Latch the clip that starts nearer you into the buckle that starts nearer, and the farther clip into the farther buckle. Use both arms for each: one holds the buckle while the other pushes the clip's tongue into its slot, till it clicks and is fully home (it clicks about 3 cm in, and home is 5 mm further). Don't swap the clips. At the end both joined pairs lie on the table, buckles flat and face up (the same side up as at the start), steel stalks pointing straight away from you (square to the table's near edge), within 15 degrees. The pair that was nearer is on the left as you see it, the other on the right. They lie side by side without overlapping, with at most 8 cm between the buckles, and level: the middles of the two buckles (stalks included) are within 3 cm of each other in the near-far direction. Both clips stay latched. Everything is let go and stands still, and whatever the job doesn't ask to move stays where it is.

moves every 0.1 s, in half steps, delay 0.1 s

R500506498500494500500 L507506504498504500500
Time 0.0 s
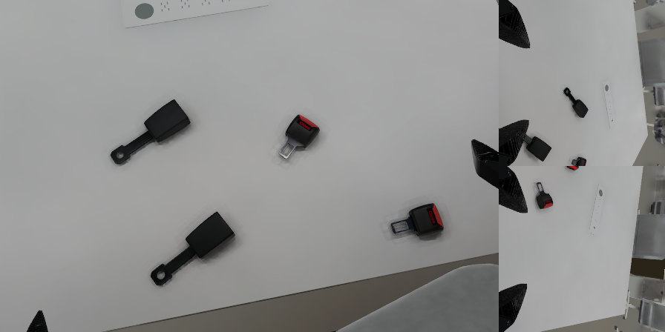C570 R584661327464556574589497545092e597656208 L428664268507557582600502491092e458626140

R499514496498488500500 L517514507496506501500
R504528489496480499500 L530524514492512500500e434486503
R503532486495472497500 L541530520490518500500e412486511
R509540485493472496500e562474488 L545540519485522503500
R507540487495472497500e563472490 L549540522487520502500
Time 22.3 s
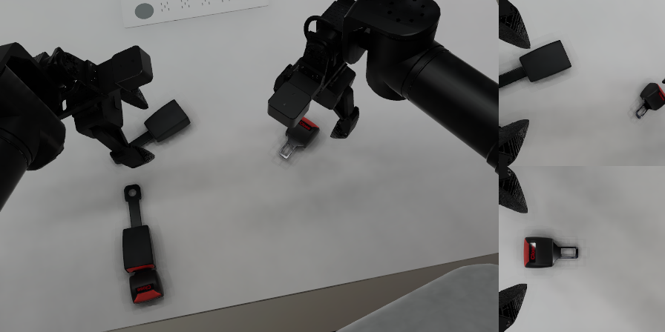C570 R528715349495600493420500560092e580625290 L460714344544589510522500403092e427622258

Re505492505 L514492521504464493500
L515492519504462493500
L513494515503464495500
R496500497 L514492511503480496500
L514490511503486495500
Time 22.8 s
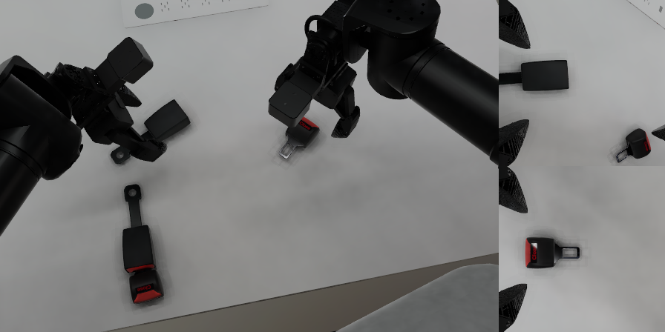C570 R529715350495600493420500560092e581624290 L460715347540588525553500415092e425625254

L509492516505482495500
L510492510503488496500
L513494509
L511496515
L510494512
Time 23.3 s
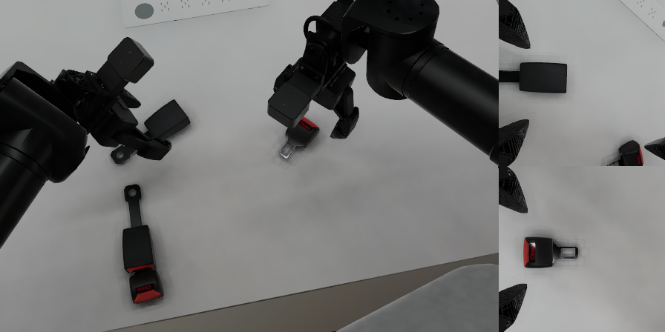C570 R528715349495600493420500560092e581624290 L461716349538587530561500421092e425626252

L508490510
L509490508
L509490508
L509490508
L509490508
L507492505
L505494505
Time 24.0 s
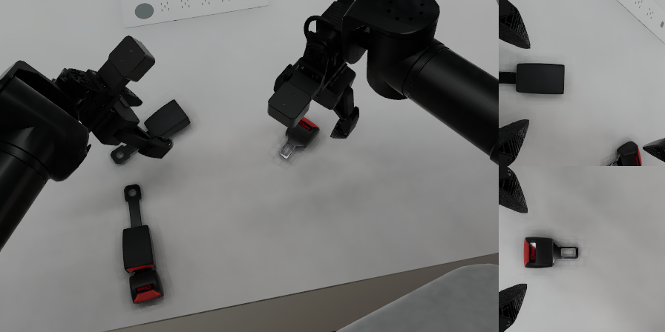C570 R529715349495600493420500560092e581624290 L461715349539587530561500421092e426626253

L504496503
hold
hold
hold
R500508502 L499508506
R497516504 L498516510
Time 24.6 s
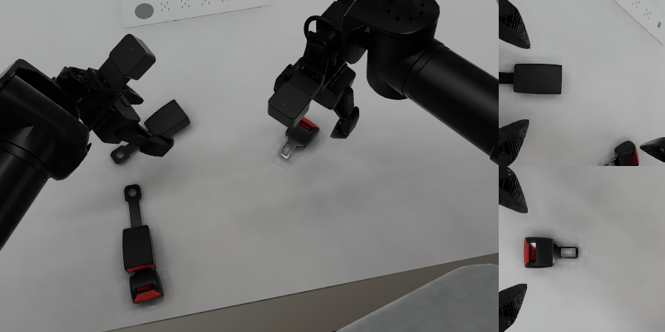C570 R528715350495600493420500560092e580624290 L462715350539587530561500421092e426627253

R498526502500500500493 L498528512500500500493
R498532502500502500493 L500536510500502502493
R502530500498502498483 L501534504498500502483
R502524500498500498486 L504528501498500502486
R502514502500500498479 L500518500500500502479
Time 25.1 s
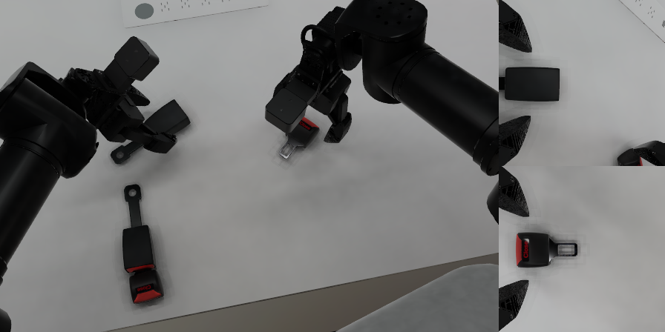C570 R527722350494600493420500560081e574624290 L462721353540587530560500420081e432628256

R504510501500500498485 L500514500500500500485
R502504498500500500460 L498510500500500500460
R500502498500500500460 L499508496500500502460
R500502498500500500460 L499504496500500502460
R500502498500500500460 L499504496500500500460
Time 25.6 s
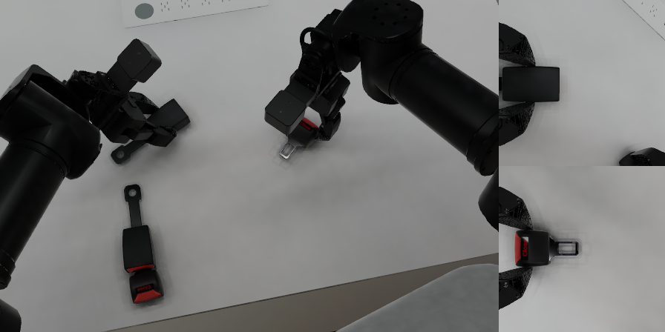C570 R528723351495600493420500561050e573623290 L463723353540586531560501420049e434628257

R500502498500500500460 L496504497500500500460
R500502498500500500460 L496504497498500502460
R500492498 L496494497
R500484498 L498484498
R500472500 L500472500
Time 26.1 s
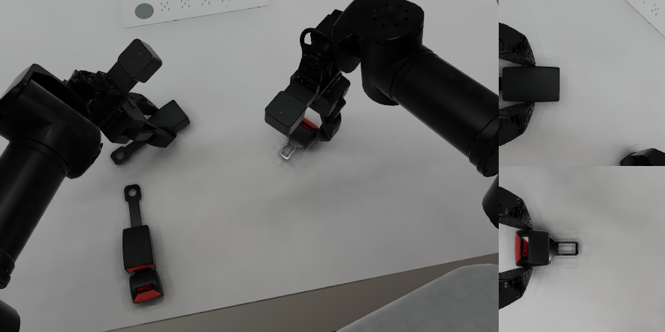C570 R528722350495600493420500561050e574624290 L462722353539587530561500420049e433628257

R498464502 L503460505
R496476501 L502470509
R496490501 L500484508
R498496500 L503492505
L503492505
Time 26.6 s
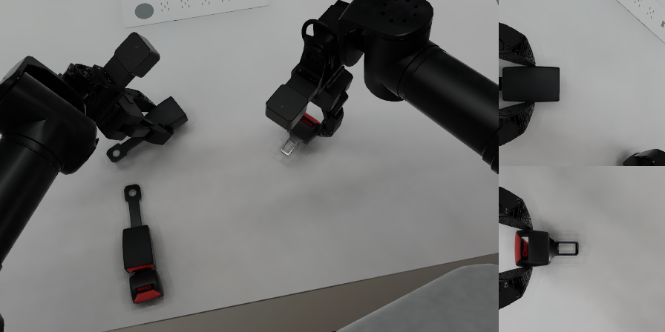C570 R528718350495600494420500560050e578624290 L462718352539587530560500420049e430627256

L503494505
L503494505
L501494504
L502496502
hold
hold
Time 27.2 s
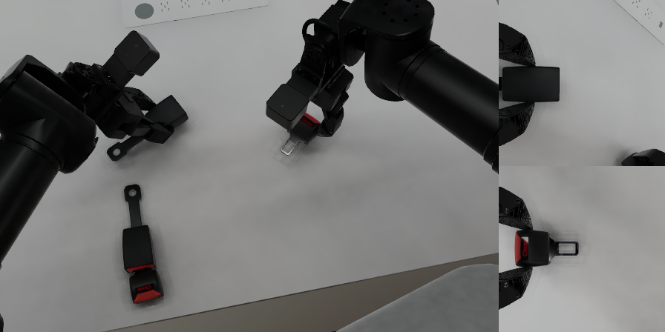C570 R528717350495600493420500560050e579624290 L462717353539587530560500420049e430626256

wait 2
R501500496500504500490 L509500496500504500490
R504502493500508500490 L516500489500510500490
R507504485500516500490 L531504478500520500490
R510504480500524500490 L539506469500526500490
R511504476500524500490 L546508464500528500490
R513504474500524500490 L549508461500528502490
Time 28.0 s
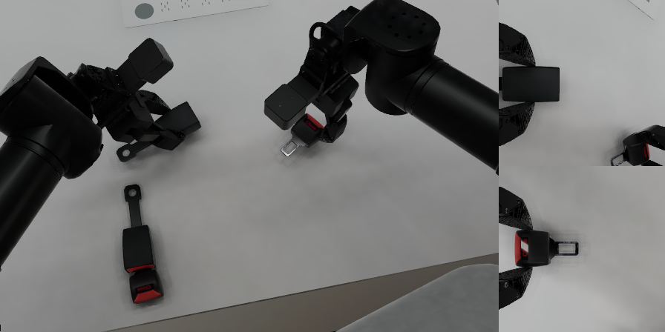C570 R530717348494600495431500572050e585627288 L470717349544586524548500412049e429627256

R515502476500524500490 L549510459500528502490
R515502476500524498490 L551508459500530502490
R516502479500524498490 L549510459498526502490
R516504479500524500490 L553508462500522500490
R520504482500526500490 L555506462500516500490
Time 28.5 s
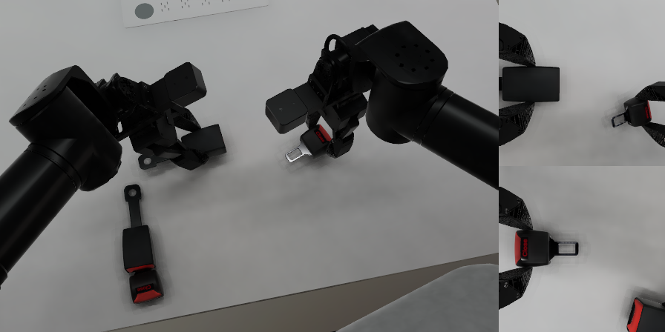C570 R534718342494600496450500586050e593632282 L482718340548587513526501403049e429627255

R520504482500526500490 L555508460498512500490
R520502482502524500490 L551510459500506502490
R520502482500524498490 L553508460
R520504482500522498490 L551508459
R518504483500520500490 L544508464e509524485
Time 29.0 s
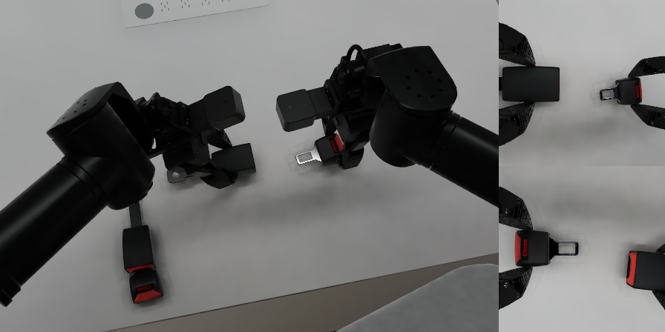C570 R540718338494600498472500596050e598636278 L496719331549587511520501402049e430630253

R518506481500514500490 L536508471e511522486
R516506481502508500490 L538506475
R509506477 L530506484503500486490
R503508476 L524508484505500475490
R492510478 L507514485504498472490
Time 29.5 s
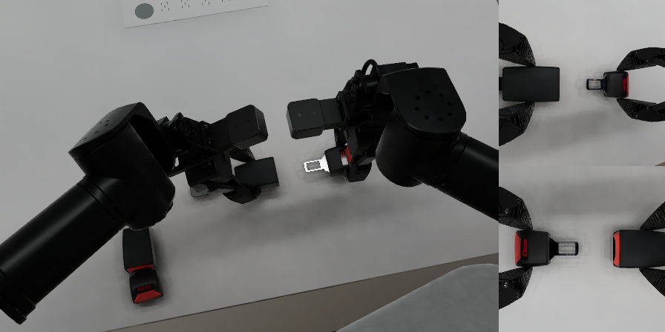C570 R543719333494600499481500598050e602638274 L505719325555583511518501402049e430634250

R487510481 L503514486503498474490
R490508488 L500510492501498486490
R488506489 L500512492501498484490
R490508490 L507508493503500474490
R489508492 L498516489499498484490
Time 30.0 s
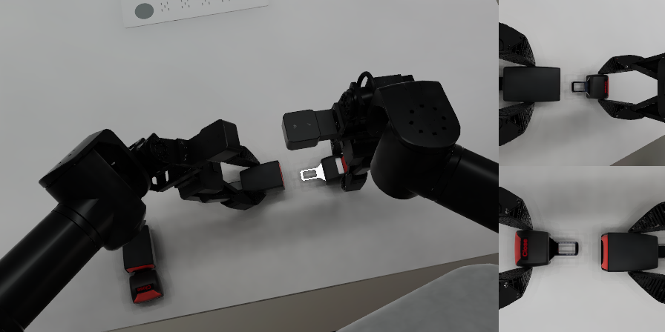C570 R542721330494600499481500598050e601639272 L507720324571569515519502402049e429638243

R493508495 L498518489501498486490
R495510495 L507510493505500476490
R499510496 L502514492501500484490
R496506497 L500518492
R492502498 L505512495
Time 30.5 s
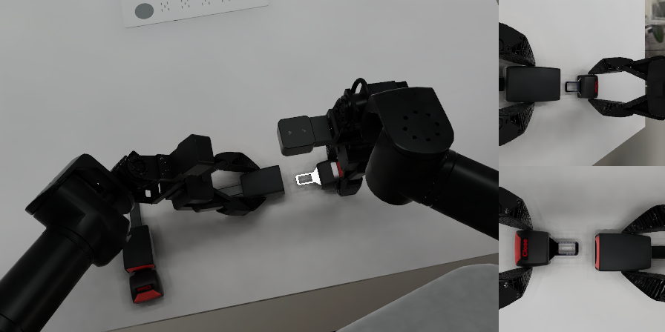C570 R540722328493600499481500598050e600640272 L507722323580557516519501402049e432642241

R492502498 L505510495
R492502498 L505508495
R492502498 L501506494
R494502499 L501506494
L501508494
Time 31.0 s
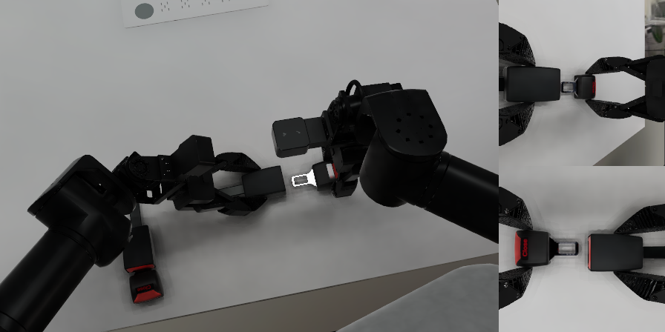C570 R538722328493600499481500598050e599641272 L508722323581557516519501402049e432642241

L501508494
L501506494
L501506496
L499506496
L499506496
L499504496
L499504496
R493498503 L499504496
R487498505 L499504496
R483498503 L499504496
R486500499 L499506496
